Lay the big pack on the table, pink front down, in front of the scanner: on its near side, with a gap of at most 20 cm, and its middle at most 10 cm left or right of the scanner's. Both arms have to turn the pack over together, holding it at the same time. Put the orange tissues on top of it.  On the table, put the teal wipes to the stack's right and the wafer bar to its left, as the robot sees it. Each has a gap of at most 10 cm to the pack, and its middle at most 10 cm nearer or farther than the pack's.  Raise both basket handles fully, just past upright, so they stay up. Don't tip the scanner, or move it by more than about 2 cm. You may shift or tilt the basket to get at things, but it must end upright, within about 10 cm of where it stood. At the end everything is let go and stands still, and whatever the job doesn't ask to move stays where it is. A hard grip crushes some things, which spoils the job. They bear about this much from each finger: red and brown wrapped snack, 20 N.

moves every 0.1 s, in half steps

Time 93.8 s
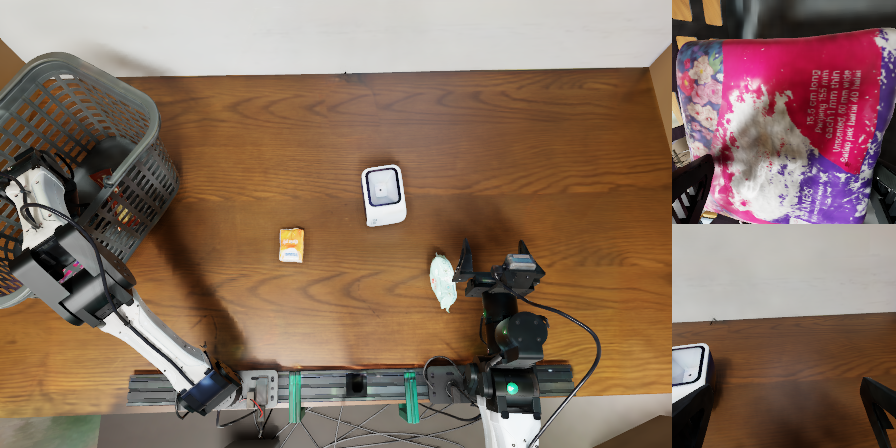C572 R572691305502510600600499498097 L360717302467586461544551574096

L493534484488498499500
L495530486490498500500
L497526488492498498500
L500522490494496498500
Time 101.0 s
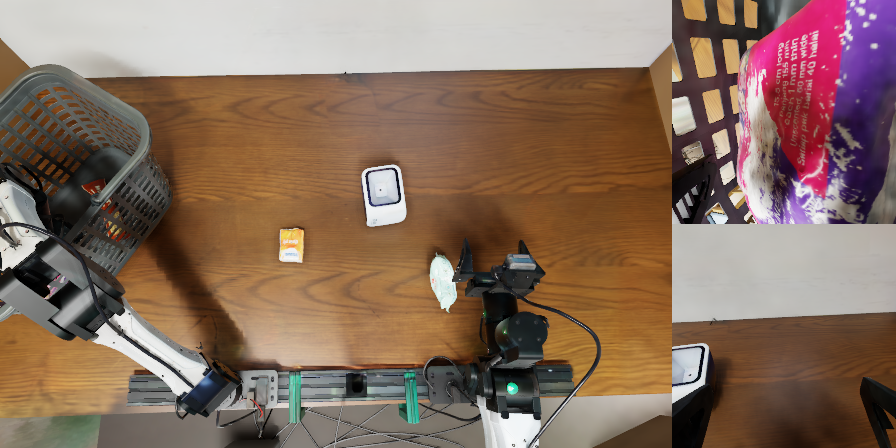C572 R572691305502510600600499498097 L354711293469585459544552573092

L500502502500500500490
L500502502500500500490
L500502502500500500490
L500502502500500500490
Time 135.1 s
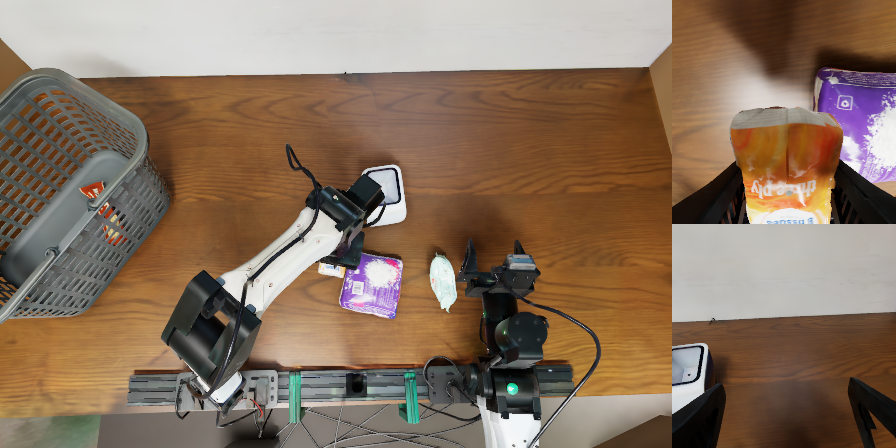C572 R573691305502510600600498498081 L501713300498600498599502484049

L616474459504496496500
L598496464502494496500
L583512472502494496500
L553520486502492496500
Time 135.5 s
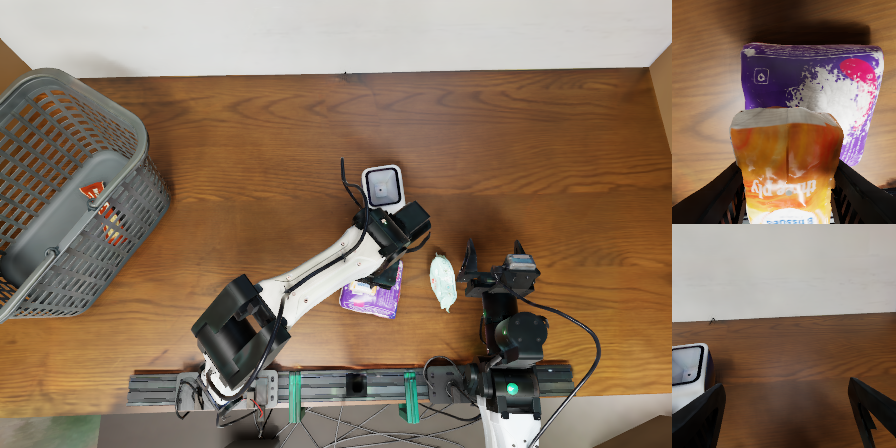C572 R573691305502510600600498498081 L516715293497600498598503480049

L538522500502492496500
L522520505502490496500
L512522505502492496500
L506514500500494498500
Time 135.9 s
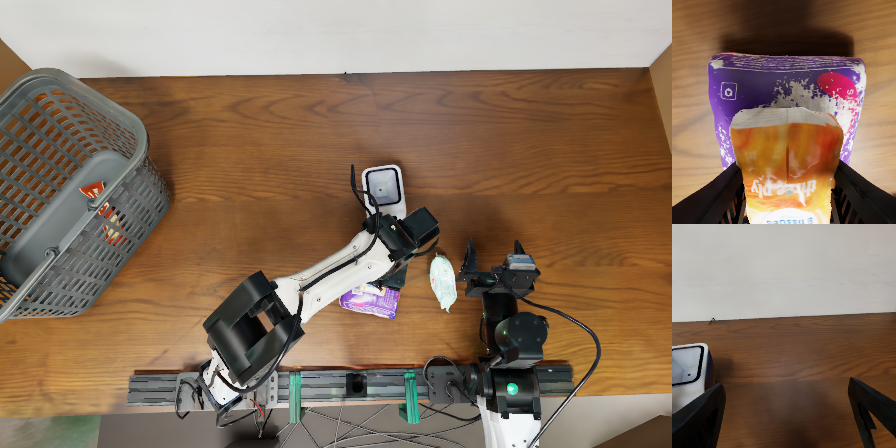C572 R573691305502510600600498498081 L520719293499600500598501482049

L498510496
L500504496
hold
L500502496
hold
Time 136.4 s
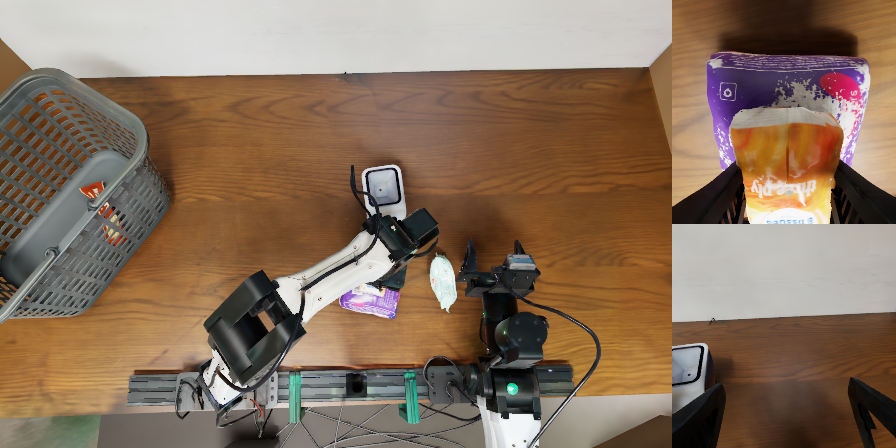C572 R573691305502510600600498498081 L520719293499600500598501483049

hold
hold
hold
L500500498500498500516
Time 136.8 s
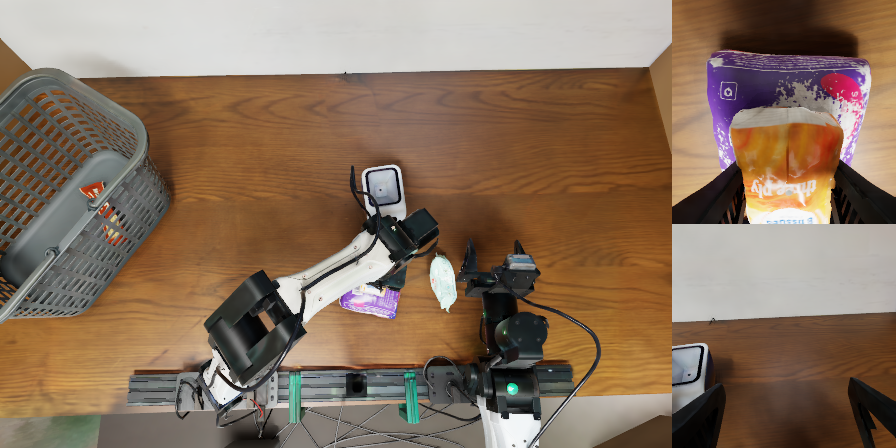C572 R573691305502510600600498498081 L520720293499600500599501484052

L498500498500500500516
L498500498500500500510
hold
hold
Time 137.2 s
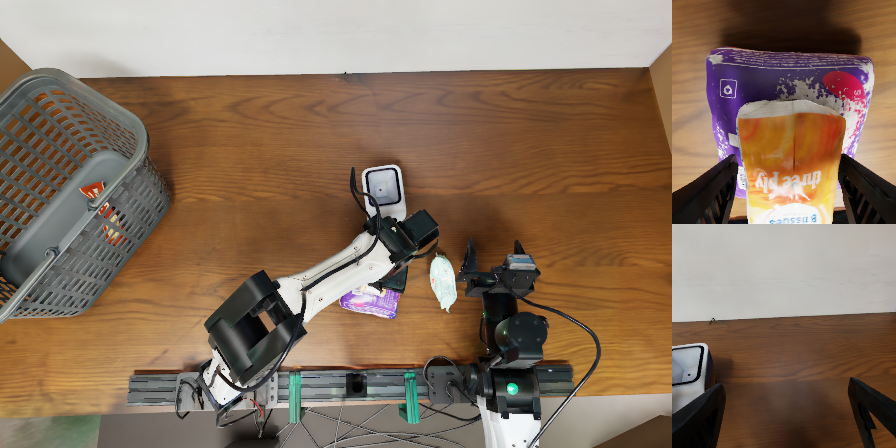C572 R573691305502510600600498498081 L519720293498600499599502485064

hold
L502478502
L502458502
L502420506
L505382514506500492500
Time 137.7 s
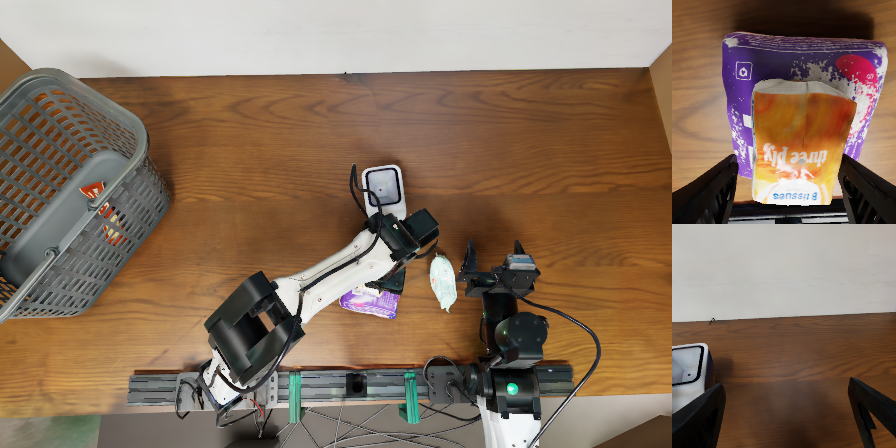C572 R573691305502510600600498498081 L517716291494600496599506484064

L485350527513496487500
L460330536519492483500
L428328547523486481500
L405338556527484481500
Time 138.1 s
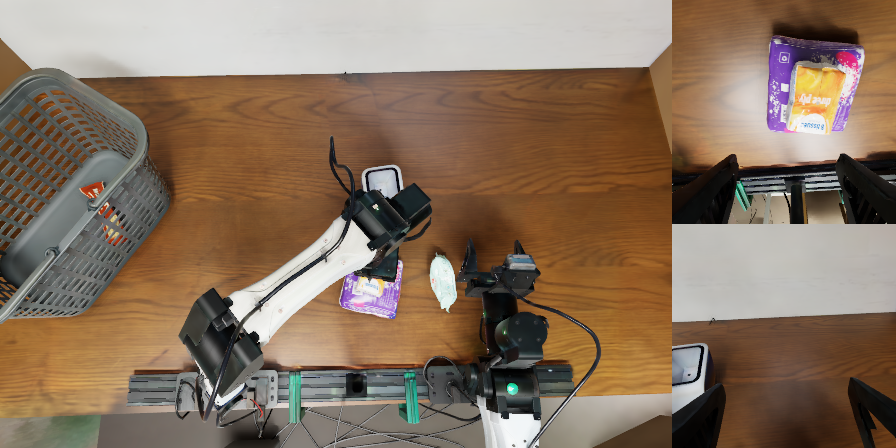C572 R573691305502510600600498498081 L512697293497600498599503489064

L383362557529480485500
L373378556531480489500
L363390554532476491500
L358398552534474494500
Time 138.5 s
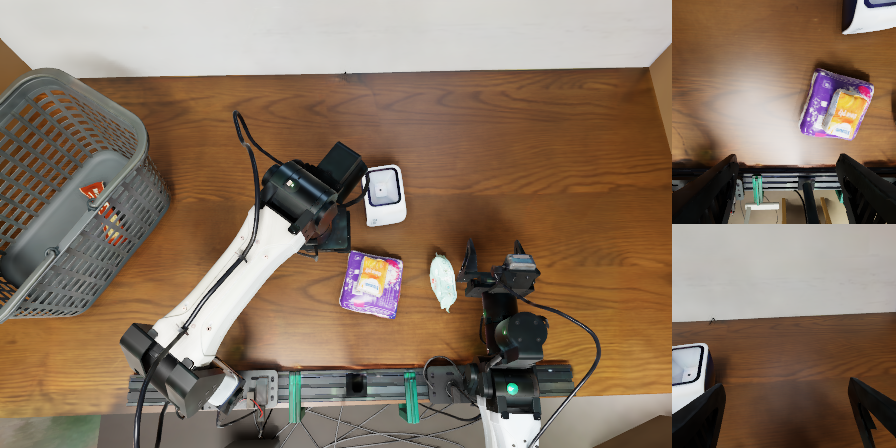C572 R573691305502510600600498498081 L489678301503600509600496508064

L354406547534472498500
L350410543532470499500
L348418541530468501500
L346422539530466503500
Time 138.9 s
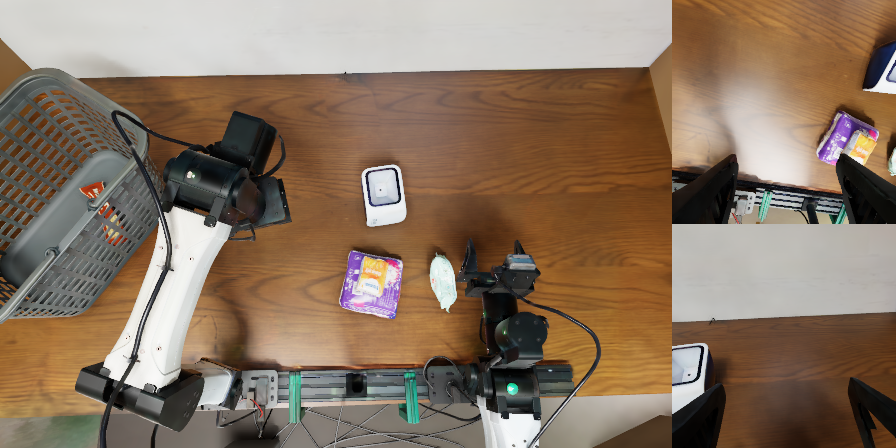C572 R573691305502510600600498498081 L465668309501598522595492529064

L344428535526468505500
L342432531524468507500
L341440529522470509500
L342450531518472509500
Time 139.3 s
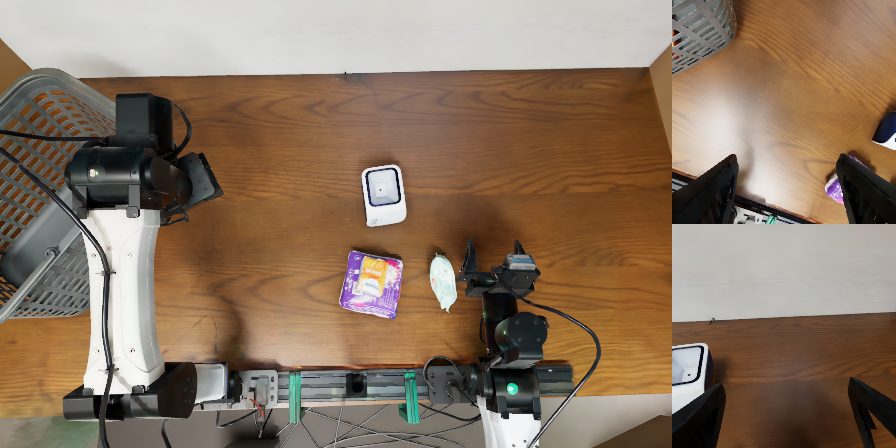C572 R573691305502510600600498498081 L442661314494595530587490548064

L342466533512476509500
L340472533510480506500
L338486531508484506500
L339496529508488504500
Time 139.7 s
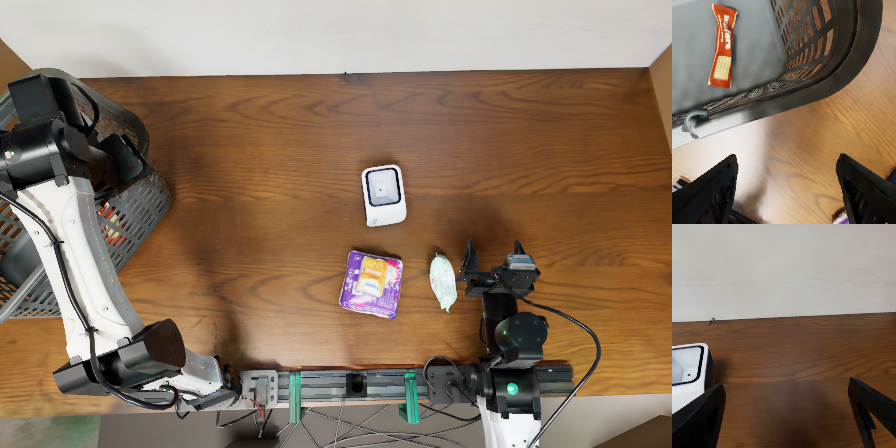C572 R573691305502510600600498498081 L411660320486594530575491565064

L345520523502496502500
L349538521498502500500
L365566516492514496500
L377584510488522493500
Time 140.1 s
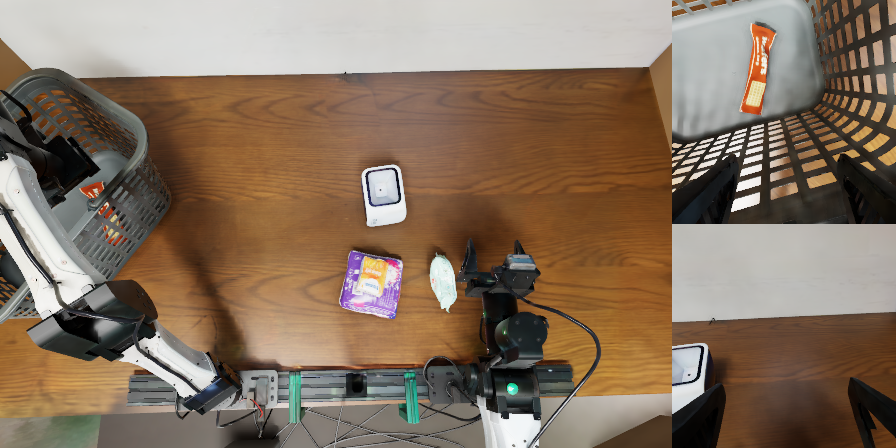C572 R573691305502510600600498498081 L387672322489597523572492569064

L398600507486528493500
L410608506488532493500
L432612507490532496500
L448616508492528496500
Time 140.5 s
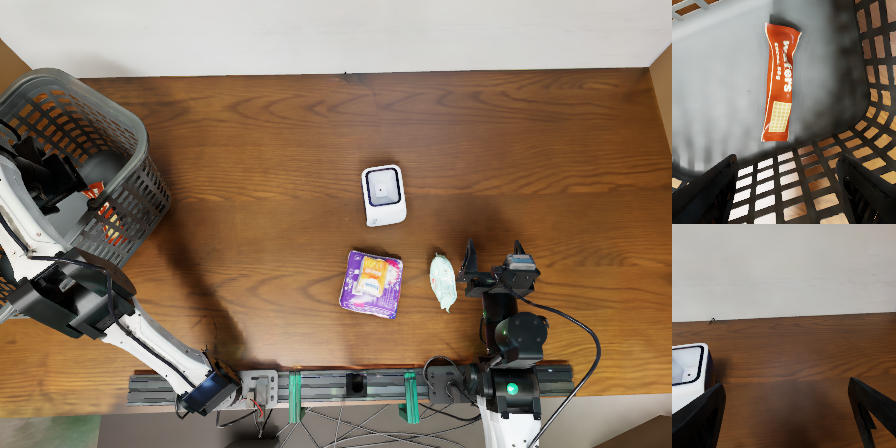C572 R573691305502510600600498498081 L373692324497599516579493560064

L472600503494520498500
L486582501498512498500
L492542498500508498500
L494512496
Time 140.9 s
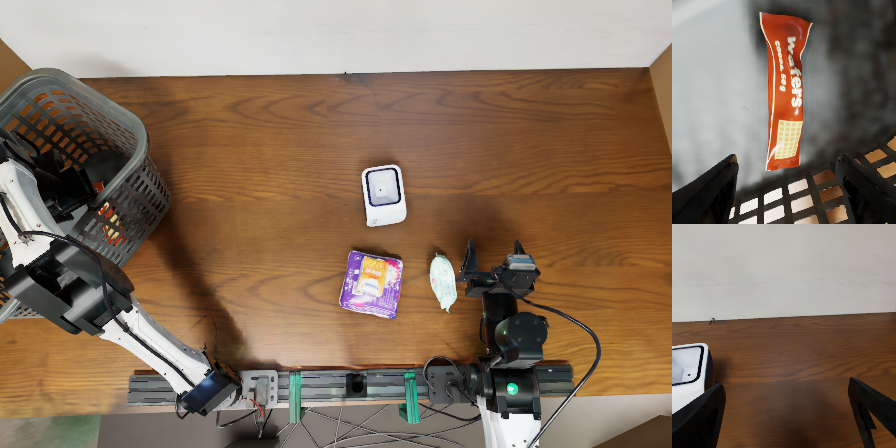C572 R573691305502510600600498498081 L372705325499599513583493556064

L492498498
L490498498
L490498496
L490498496
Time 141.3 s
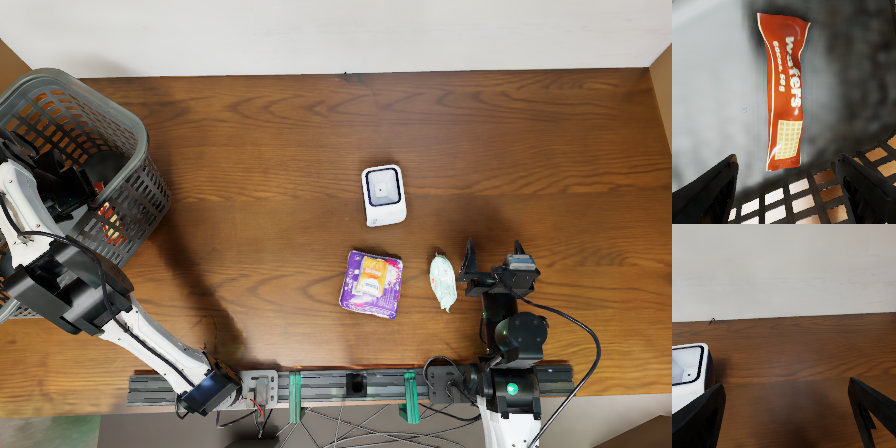C572 R573691305502510600600498498081 L371705324500599513583493555064

L492498498
L496498500
hold
hold
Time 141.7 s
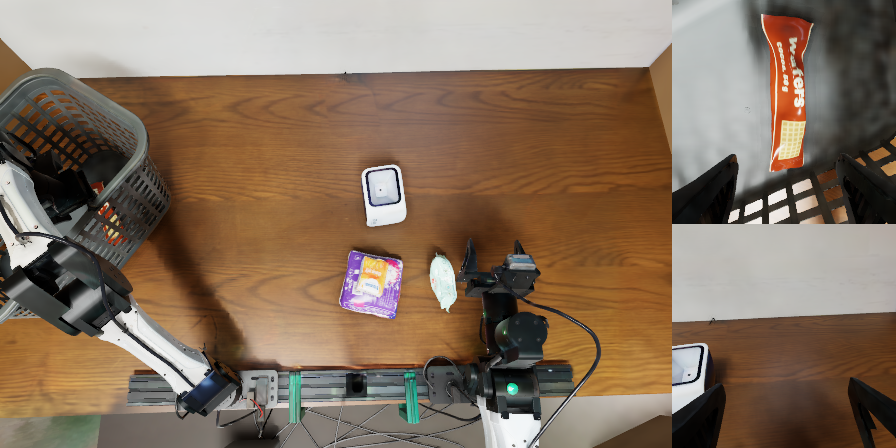C572 R573691305502510600600498498081 L371705324500599514584493554064

L498510504500498500495
L498522508500498502495
L499548512500498500492
L506572510496498498494
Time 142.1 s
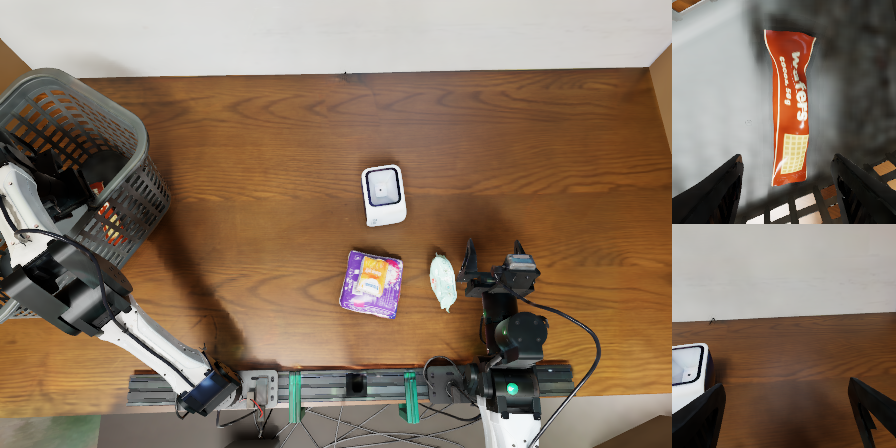C572 R573691305502510600600498498081 L369707326497599517584493554057

L510586510494496496500
L510592510494496494500
L514580509494496494500
L516568509494496496500
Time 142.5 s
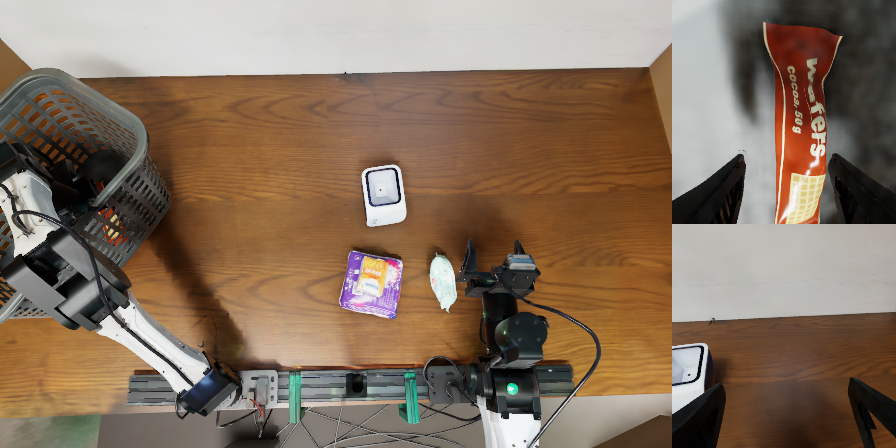C572 R573691305502510600600498498081 L368722327498599516583493555055

L518552509496498496500
L518544509
L518536505494498496500
L518532501492498496500
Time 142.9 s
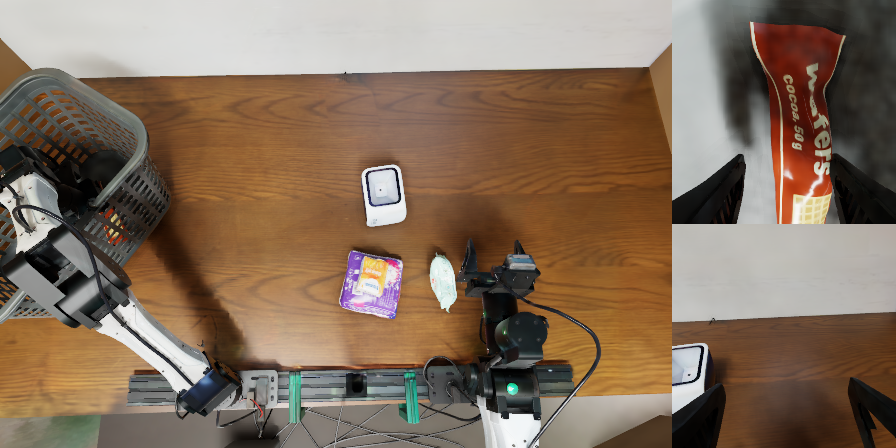C572 R573691305502510600600498498081 L367725329497598518583493555055

L518530499492498496500
L516518501494498498500
L514510503
L514508503
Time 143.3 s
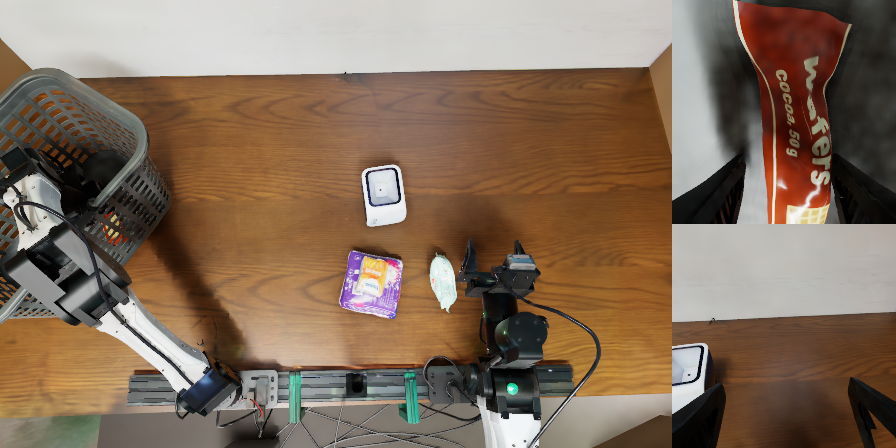C572 R573691305502510600600498498081 L368727328499599516583492555055

L512508503
L506506500
L500504498
L498504496
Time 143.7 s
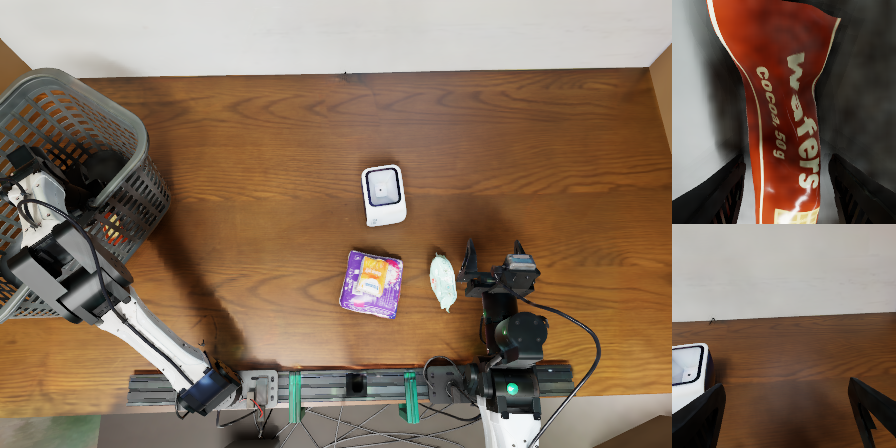C572 R573691305502510600600498498081 L370728329499599515583492555055

hold
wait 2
L498500500500500500495
L498500500500500500495
L500500500500500500495
